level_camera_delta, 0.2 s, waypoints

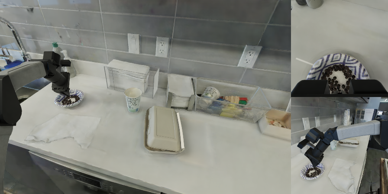R -409 499 649, -4 80 60, 100 0 6, 6. Camera 564, 1 62 79, 100 -2 0

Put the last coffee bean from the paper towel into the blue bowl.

R499529501496500499495
